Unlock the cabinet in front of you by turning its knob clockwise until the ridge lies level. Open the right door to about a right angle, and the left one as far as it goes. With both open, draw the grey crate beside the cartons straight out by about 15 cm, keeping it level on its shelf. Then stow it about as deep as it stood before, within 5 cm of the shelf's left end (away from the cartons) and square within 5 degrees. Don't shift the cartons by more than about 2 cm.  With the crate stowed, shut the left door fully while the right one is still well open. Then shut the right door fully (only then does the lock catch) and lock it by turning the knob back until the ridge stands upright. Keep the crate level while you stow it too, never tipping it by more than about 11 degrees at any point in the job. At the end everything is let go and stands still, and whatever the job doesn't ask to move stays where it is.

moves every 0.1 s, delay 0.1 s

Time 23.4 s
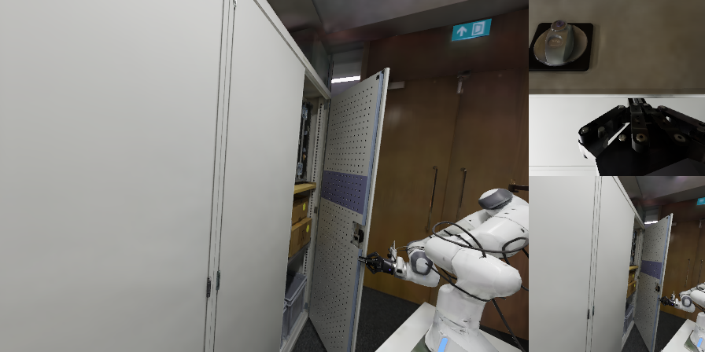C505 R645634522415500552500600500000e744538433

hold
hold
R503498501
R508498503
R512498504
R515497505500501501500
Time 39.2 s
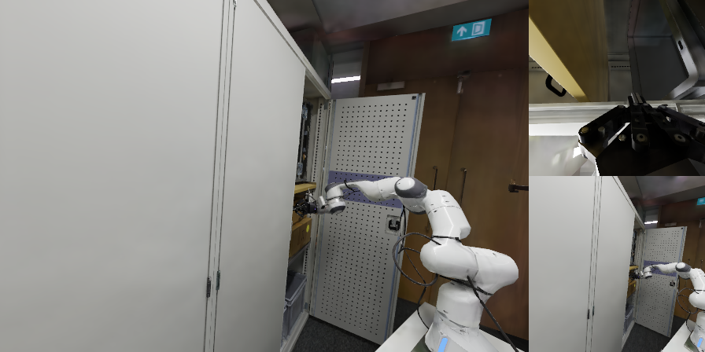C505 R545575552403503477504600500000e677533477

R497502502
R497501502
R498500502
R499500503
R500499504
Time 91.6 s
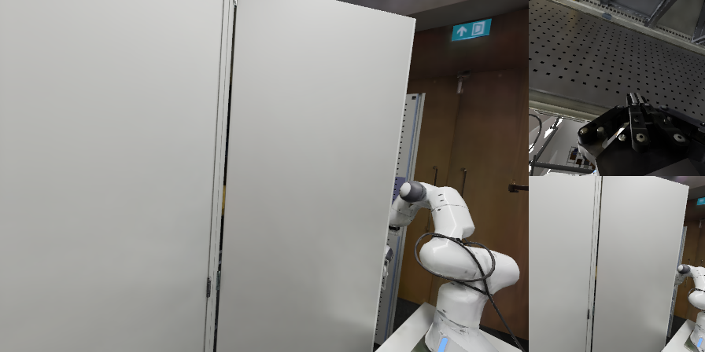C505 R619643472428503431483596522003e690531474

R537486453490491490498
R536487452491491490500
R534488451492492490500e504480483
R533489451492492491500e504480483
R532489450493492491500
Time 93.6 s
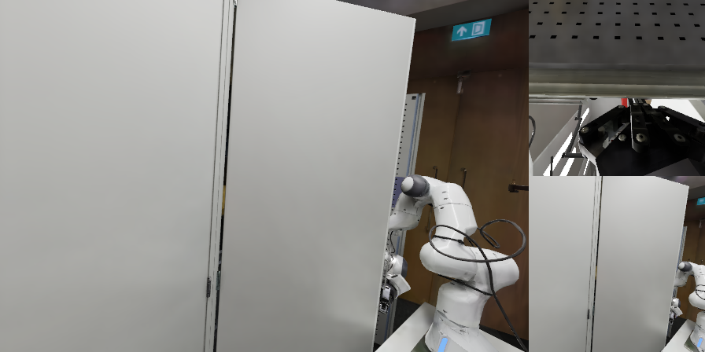C505 R624641429439499421498600500000e687524469

R487493543499505498500
R484493547499507498500
R481493548498509499500
R480493547497509499500
R479494547497510500500
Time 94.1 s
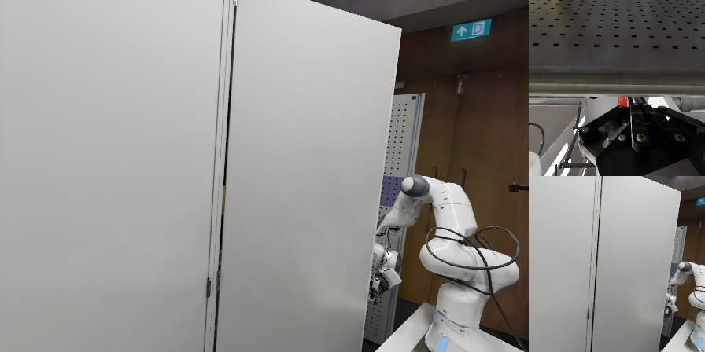C505 R619641444433502426500600502000e687524469

R478495547497511500500
R478495547496511500500
R477495547496512501500
R475495547496512501500e510511508
R475495546496512501500
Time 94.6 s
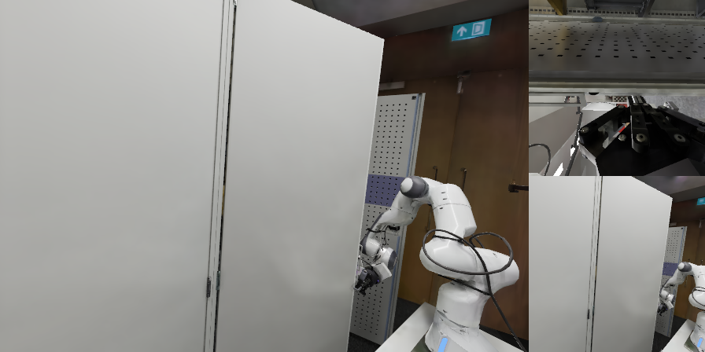C505 R611640461423502436500600503000e687526471

R473496545496513500500
R472499545497513500500
R471500544498513499500
R470500543498513499500
R470500543498512499500
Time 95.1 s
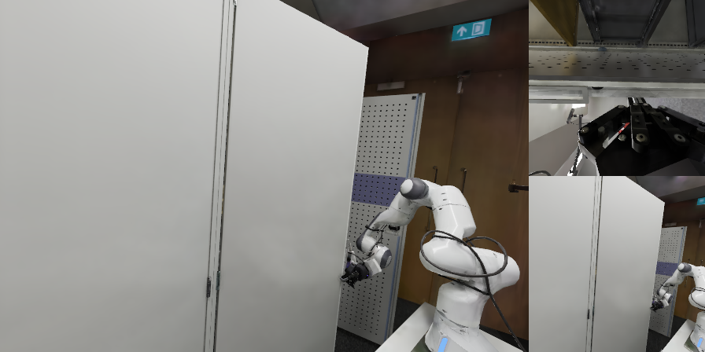C505 R601639477414500449499600502000e688528473

R470501543498512499500
R468501542497512499500
R466502541497512499500
R465502540497511499500
R464502539498510499500
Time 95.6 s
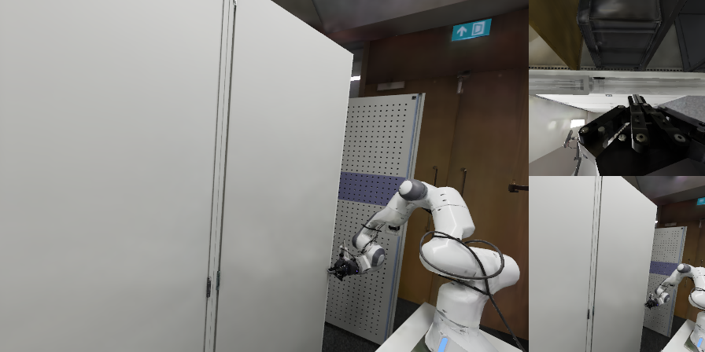C505 R590639492407499464499600501000e687531475

R463502538498510499500
R463502538498510499500
R462503538498510499500
R462503538498511499500
R462503537498511499500
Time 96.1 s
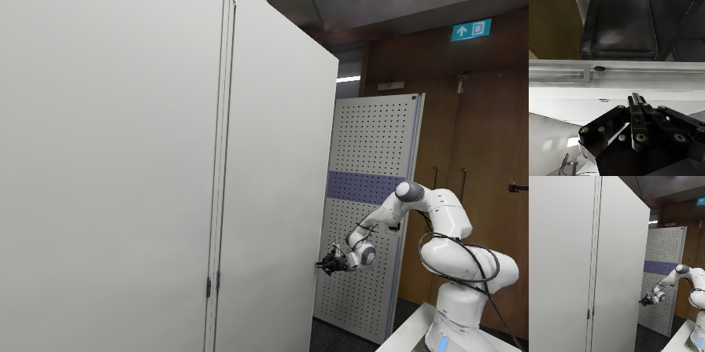C505 R578639505403499478499600501000e684535478

R460503536498511499500
R459503535499511499500
R459503534499511499500
R458503533500511499500e486518510
R459503532501511500500e486519510
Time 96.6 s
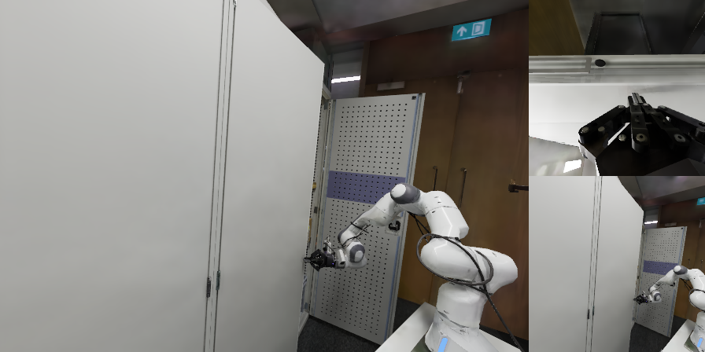C505 R564639518400500492500600499000e680539480

R462503530501510500500
R467504527501509500500
R472505523501508500500
R480504516501505500500
R484504513501504500500
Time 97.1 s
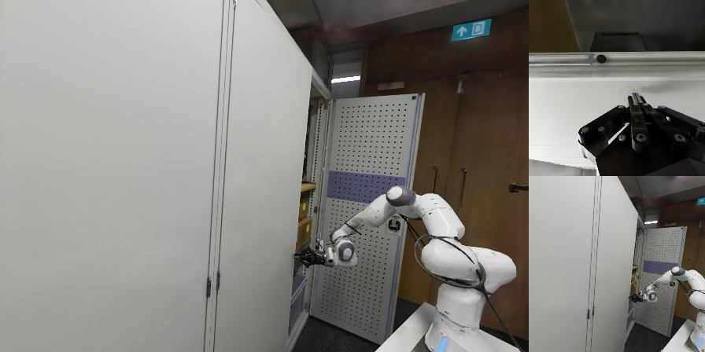C505 R552639527400499504499600499000e675543483

R486503512501504499500
R489503510501503499500
R488502509501503499500
R489502508
R491502507
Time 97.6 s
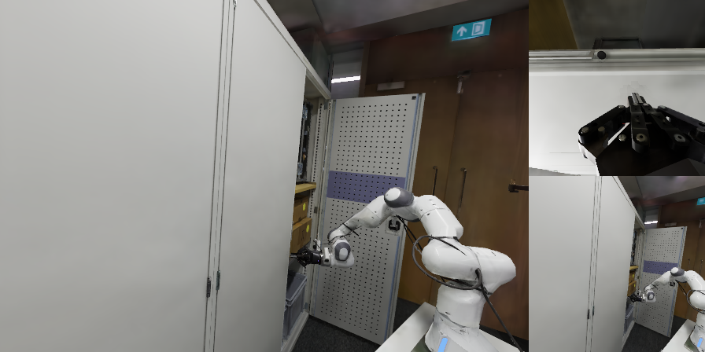C505 R548639530400499508499600499000e673545484

R491502506
R491502506
R491502506501502499500
R490502507
R491502506
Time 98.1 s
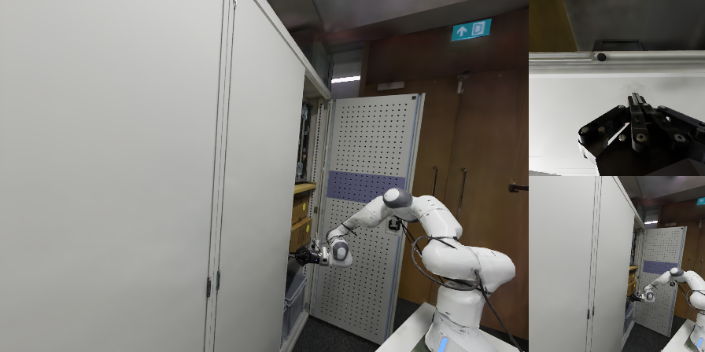C505 R546639532400499509499600499000e672546484

R492502505
R494502504
R495502503
R496502503
R497502503
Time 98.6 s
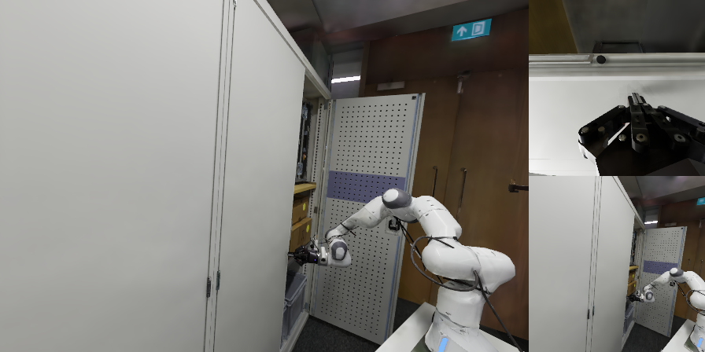C505 R545639533400499510499600499000e671547484

R497502502
R498501501
hold
hold
R514497500500502500500
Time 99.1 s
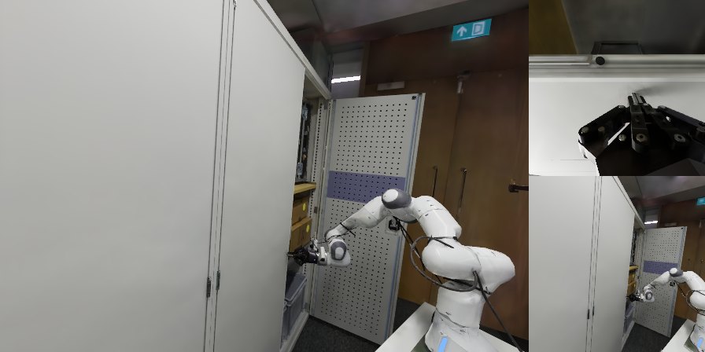C505 R544639533400500510500600500000e671547485

R528493500500504500500
R542489499500505500500
R554485497500505500500
R560480494500505500500
R560476491500505501500
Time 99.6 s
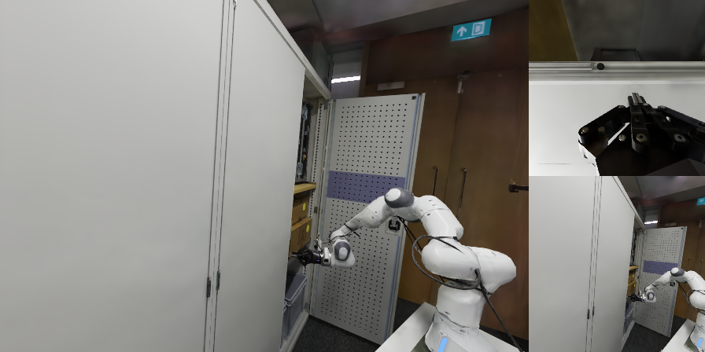C505 R552640536401501515501600500000e675545484

R560477490500505501500
R558479490500505501500
R557481491500505501500
R557483494500505501500
R557485496500505501500
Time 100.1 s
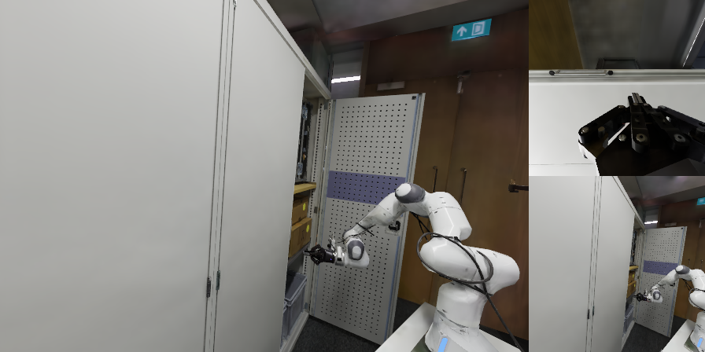C505 R571637537403501524501600499000e686538479

R557487498500506501500
R557488498501506501500
R556488498501506501500
R556488498501506502500
R555487498500505502500
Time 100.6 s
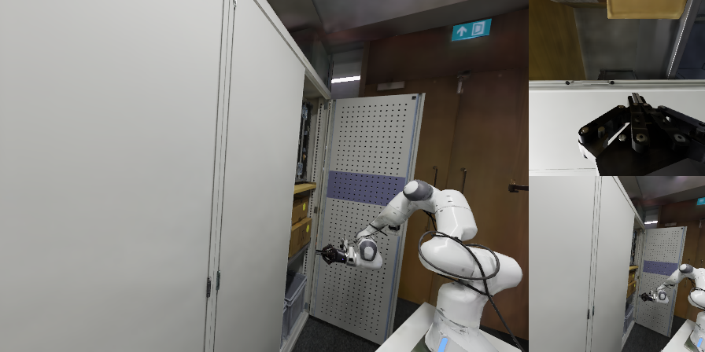C505 R590636541406501533501600499000e694533475

R555487497500505502500
R554487496500505501500
R554487495501504501500
R553487495501504501500
R553488494501504501500
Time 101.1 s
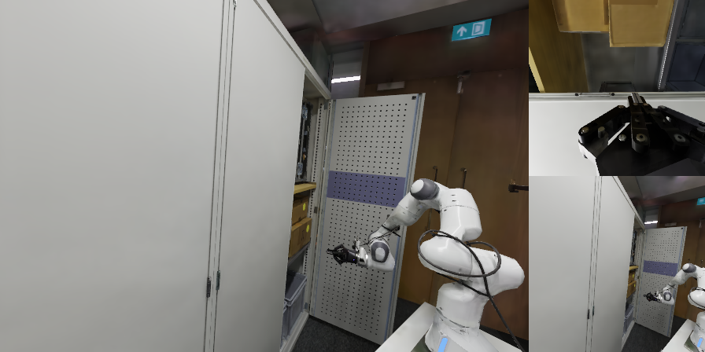C505 R608636546410501543501600499000e700530471

R552488494500503502500
R552488493500503502500
R551488493500503502500
R551487494499503502500
R550487494499503502500
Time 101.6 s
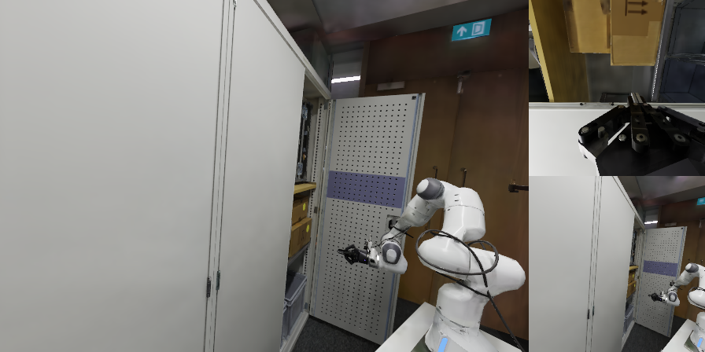C505 R627636550414501552502600501000e706528467

R549487494499503503500
R549486494499503503500
R549487494498503503500
R549487494498503503500
R549487495498503503500
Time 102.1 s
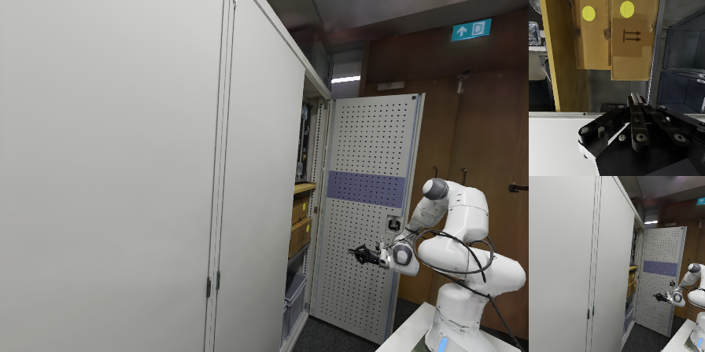C505 R646636553420501559503600501000e711527463

R548487496499503503500
R547487498499503503500
R547487499499503504500
R547488499499503504500
R547488499499503504500
